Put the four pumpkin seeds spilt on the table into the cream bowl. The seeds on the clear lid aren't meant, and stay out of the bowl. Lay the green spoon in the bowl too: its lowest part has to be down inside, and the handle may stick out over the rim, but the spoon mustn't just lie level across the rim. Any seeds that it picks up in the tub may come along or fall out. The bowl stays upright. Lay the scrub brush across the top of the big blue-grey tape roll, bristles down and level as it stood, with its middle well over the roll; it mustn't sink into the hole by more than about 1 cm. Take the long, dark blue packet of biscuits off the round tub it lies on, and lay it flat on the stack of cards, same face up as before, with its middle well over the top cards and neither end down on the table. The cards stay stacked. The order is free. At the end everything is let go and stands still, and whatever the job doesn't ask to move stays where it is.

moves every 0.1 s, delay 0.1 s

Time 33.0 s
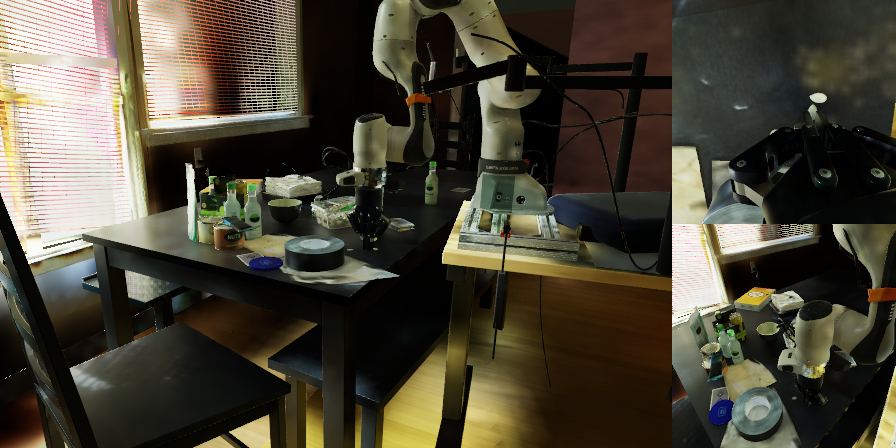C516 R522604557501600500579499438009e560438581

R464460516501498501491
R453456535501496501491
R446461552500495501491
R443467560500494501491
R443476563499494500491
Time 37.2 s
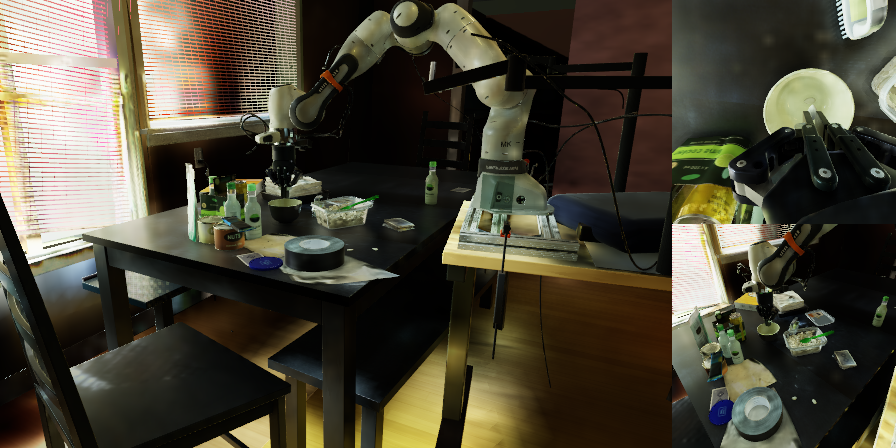C516 R458586635501600501592499461009e557456620

R497536497
R493537498
R491531499498500503491
R489525500499500503491
R488518500499500503515
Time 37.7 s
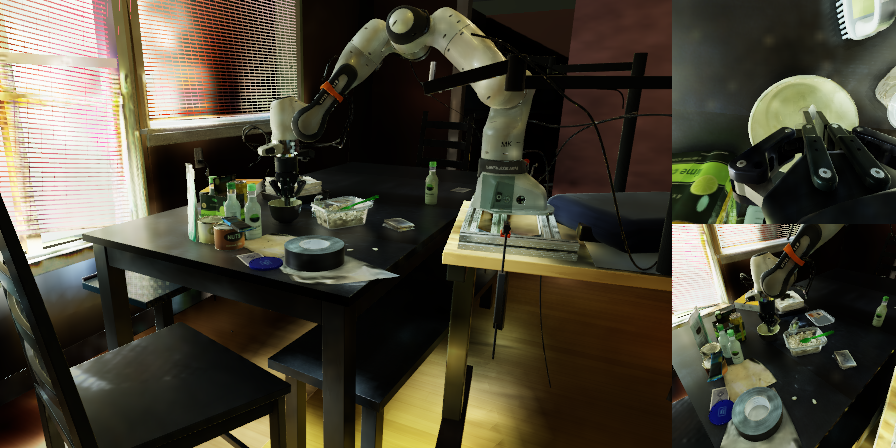C516 R461595634503600501592497461009e554460621

R487514500499500503515
R487510500499500503515
R488509500499500503507
R489508500499500503500
R490508500499500503500
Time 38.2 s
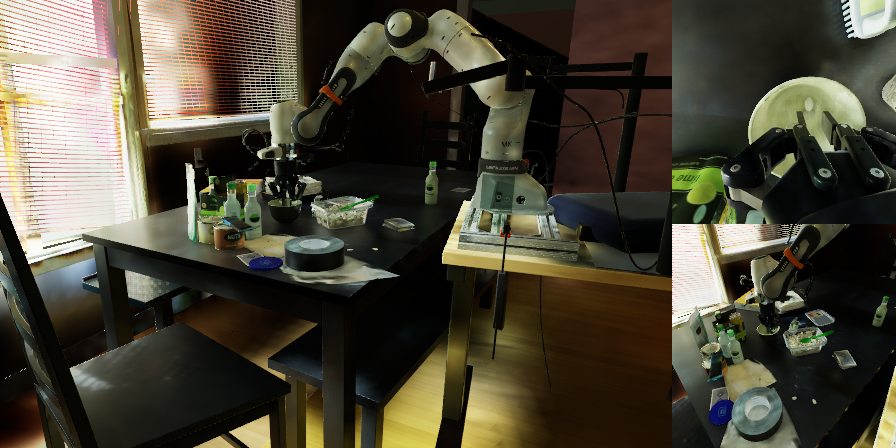C516 R460597635503600500592497461025e553462621

R490508500499500503500
R491508499
R493506499
R496503500
R498500500
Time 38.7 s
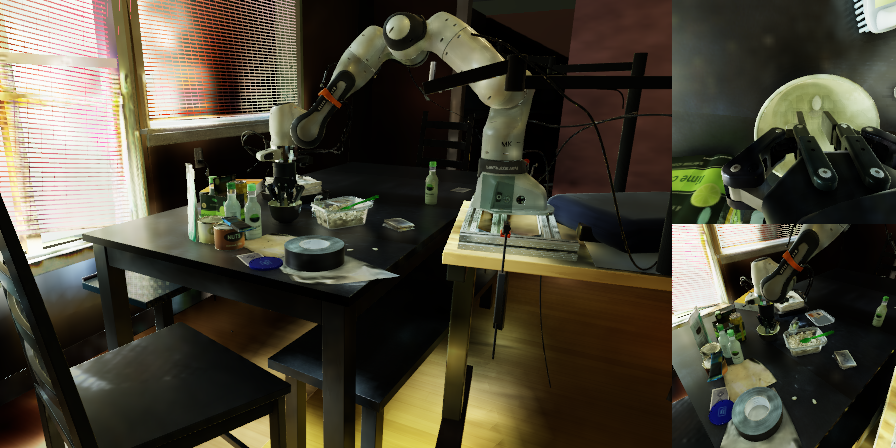C516 R458599634501600500592499460025e553464622

hold
R501498500
R501498500
R502498500
R502498500
R502498500
R502498500
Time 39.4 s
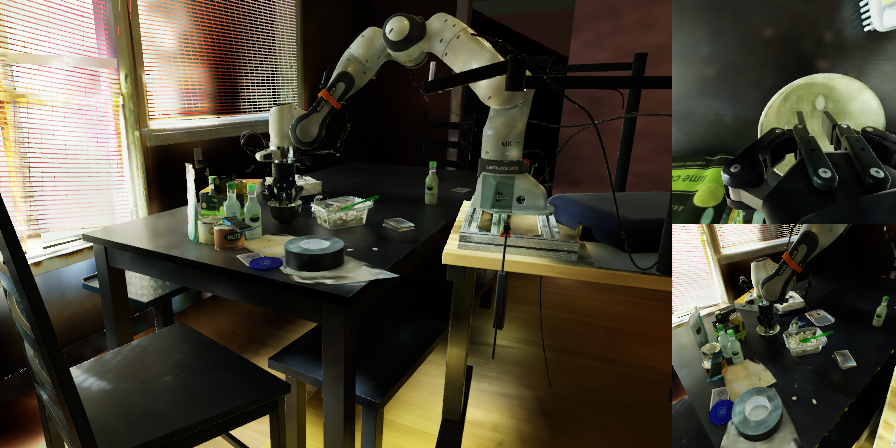C516 R457599635500600500592500461025e553465622

R502498500
R502498500
R502489500
R502480500
R504457502500498500500
R509437502500497499500
R529430515499493498522
R549431528498489497522
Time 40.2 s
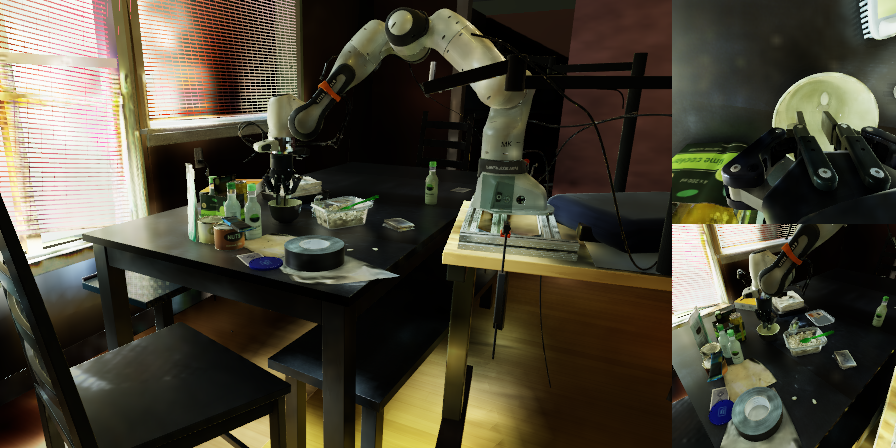C516 R455589637498600502593502464026e555460621

R569449543498486497520
R582467552497485497510
R581489547497487497500
R572504538496488498500
R549511519496492500500
